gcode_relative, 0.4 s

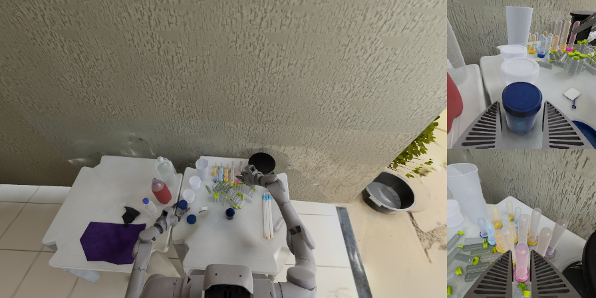R 728 -55 94, 55 53 -64, 70 -71 0, 31. L 514 306 32, 78 -37 -50, -43 -90 0, 76. Camera -72 -3 1317, 64 4 -76, 4 -100 -2

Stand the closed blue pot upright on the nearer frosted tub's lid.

T1 G91 G1 X0.0 Y0.0 Z0.0 A0.0 B0.0 C0.0 S15.9
T2 G91 G1 X0.1 Y0.4 Z-0.3 A0.0 B0.1 C-0.2 S51.5
